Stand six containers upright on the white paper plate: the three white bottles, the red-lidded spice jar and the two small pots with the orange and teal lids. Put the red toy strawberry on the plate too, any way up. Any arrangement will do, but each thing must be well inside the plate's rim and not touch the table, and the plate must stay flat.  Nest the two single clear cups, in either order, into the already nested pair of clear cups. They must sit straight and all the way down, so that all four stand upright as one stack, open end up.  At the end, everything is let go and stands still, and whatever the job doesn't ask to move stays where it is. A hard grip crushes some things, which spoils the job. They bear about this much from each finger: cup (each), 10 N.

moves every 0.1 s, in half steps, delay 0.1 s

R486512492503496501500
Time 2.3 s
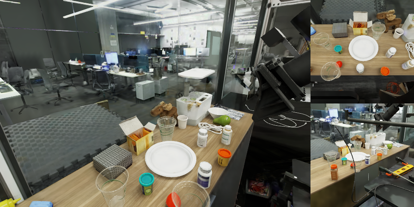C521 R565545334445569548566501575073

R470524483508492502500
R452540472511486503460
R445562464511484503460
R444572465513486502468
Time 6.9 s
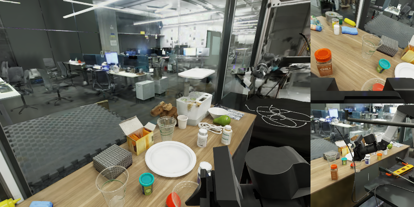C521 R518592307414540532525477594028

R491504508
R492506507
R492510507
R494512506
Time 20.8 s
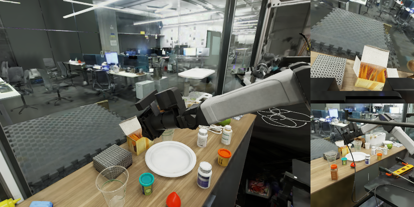C521 R489585377431541560556477580027

R463450418504484507500
R466452418504484507500
R466452418504484507500
R466454416504484507500
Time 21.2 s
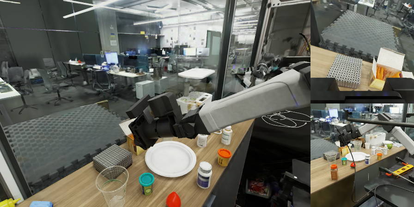C521 R483585364427541554550477584027

R465454417505484509500
R464454415505484509500
R465456417504484507500
R466456418504484507500
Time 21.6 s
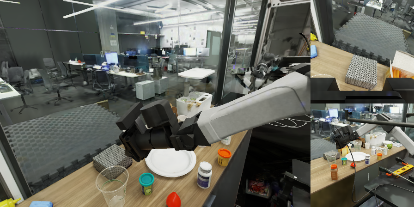C521 R477587352422541548542477588027

R467458420504486507500
R467464420502486508500
R468468422501486506500
R478470444503490505500
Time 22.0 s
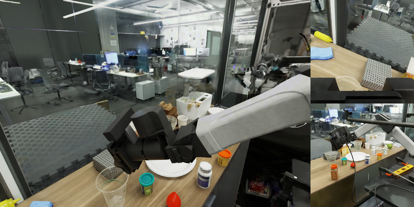C521 R471586340418539542536478591027

R481476449502490503500
R483478457502492503500
R482480460500492504500
R483482461502492503500
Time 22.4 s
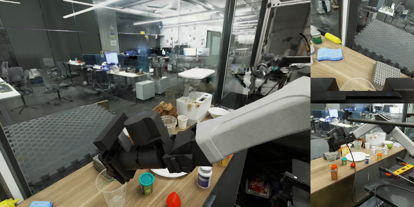C521 R468586332416539538531478592027

R482482464500492504500
R482484469502494503500
R484484472502494503500
R484486475502494503500
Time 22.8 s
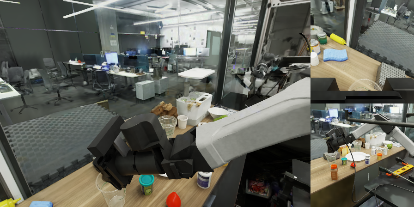C521 R466586328415539536529478593027

R484486475502496503500
R482488476502496503500
R482490476
R485494481
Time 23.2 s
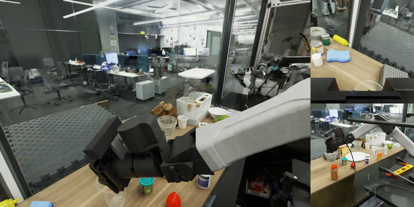C521 R465585325414538534527478594027

R490498487
R493502492
R494504494
R494504494
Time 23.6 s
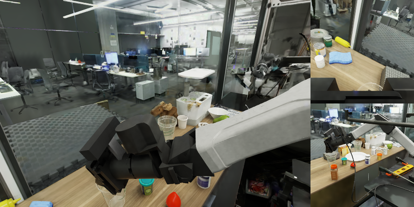C521 R464584324413537534527478594027

R494502494
R494502494
R495500496
R498498497
hold
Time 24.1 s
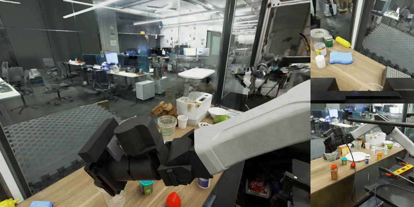C521 R463584323413537533526478594027

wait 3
R499512503
R497522502500498500500
R495536503
R495542503
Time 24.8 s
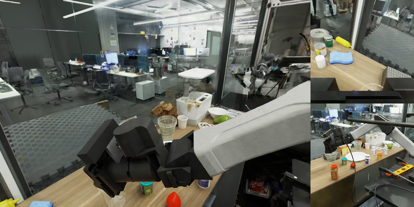C521 R463585323413537533526478594027

R495538503
R495528503
R495514503
R495510503
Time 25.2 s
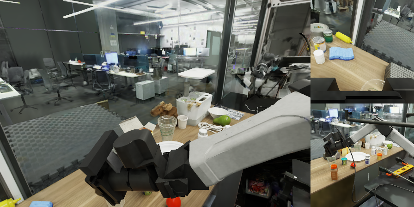C521 R463592323414538533526477594027

R495510503
R495514503
R497520502
R497516502
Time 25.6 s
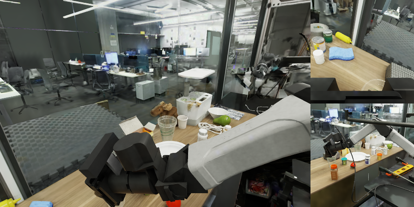C521 R462593323413537533526477594027

R498508501
hold
R497498502
hold
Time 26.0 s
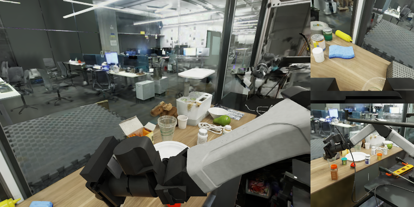C521 R462595323414538533526477594027

hold
hold
hold
hold
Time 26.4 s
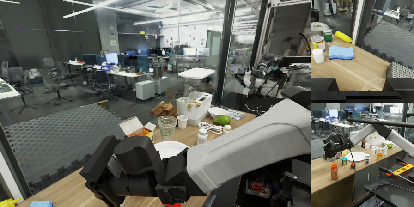C521 R462595323413537533526477594027

hold
hold
hold
hold
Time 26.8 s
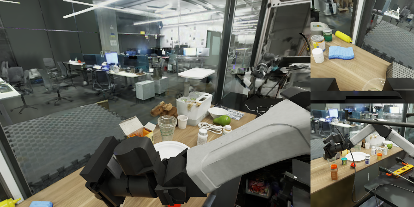C521 R462595323413537533526477594027

hold
R499500498500500500479
R499498498500500500479
R500498500500500500489
hold
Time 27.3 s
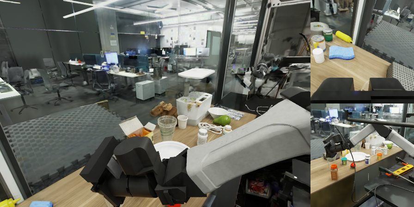C521 R462595323413537533526477594002

hold
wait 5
R500500500500500500506
R500500500500500500506
R500500500500500500505
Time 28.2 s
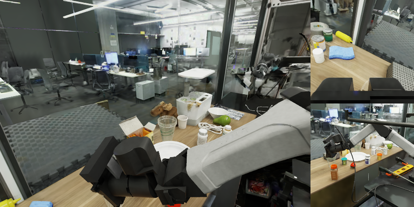C521 R462595323413537533526477594004

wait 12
R504480500
R508460498499502498500
R513434499
R517408502
R524384510499504498500
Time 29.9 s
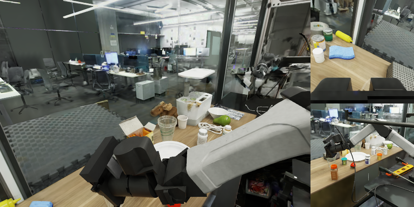C521 R462595323414538533526477594005

R525360511
R527350519500506504500
R533352530500508504500
R545368544502512503500
